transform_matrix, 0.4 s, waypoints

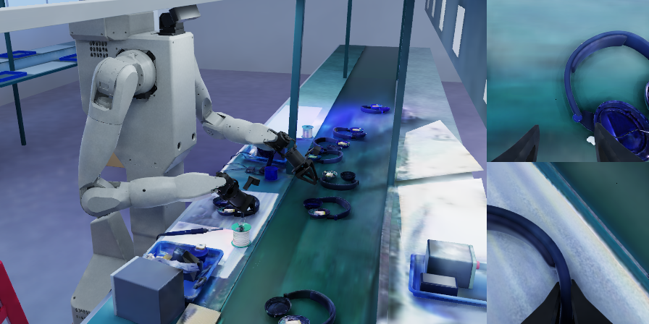R 386 42 15, 34 60 -72, 86 -50 -1, 8. L 572 259 88, 70 4 -72, 6 -100 0, 46. Camera 982 -1645 868, -33 88 -34, 94 35 0
right matrix: 0.371 0.864 0.341 0.386 0.619 -0.504 0.602 0.042 0.692 -0.012 -0.722 0.015; gripper: 0.008
left matrix: 0.714 0.064 0.697 0.572 0.049 -0.998 0.042 0.259 0.698 0.004 -0.716 0.088; gripper: 0.046

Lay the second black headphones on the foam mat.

right matrix: 0.362 0.865 0.349 0.391 0.618 -0.503 0.604 0.040 0.698 -0.003 -0.716 0.017; gripper: 0.026
left matrix: 0.715 0.060 0.697 0.571 0.044 -0.998 0.040 0.257 0.698 0.002 -0.716 0.086
